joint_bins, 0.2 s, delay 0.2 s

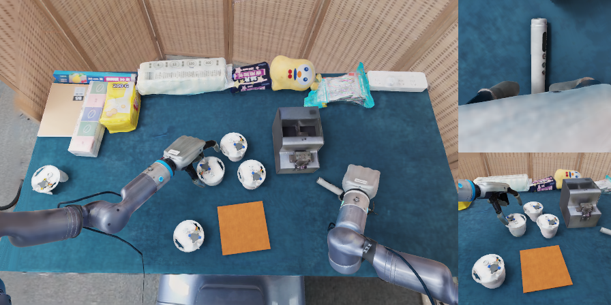R joints 47 -92 28 -95 2 84 -75, 414 -304 56, -4 7 -100, 89 -46 -6, 34, tips 0 93 126, -10 123 146, -13 82 82, -29 80 72, -47 77 73. L joints -52 -80 -15 -88 51 35 12, 439 107 101, -16 -62 -77, 97 -26 0, 100, tips -1 63 147, 9 156 153, 20 77 85, 31 83 75, 48 83 70. Camera 215 17 829, 35 5 -94, 9 -100 -1

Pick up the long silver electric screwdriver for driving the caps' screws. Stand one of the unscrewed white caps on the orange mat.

127 126 127 131 126 126 129 83 128 128 128 128 128 128 128 128 128 128 128 128 128 128 128 129 125 129 128 123 132 131 255 128 128 128 128 128 128 128 128 128 128 128 128 128 128 128
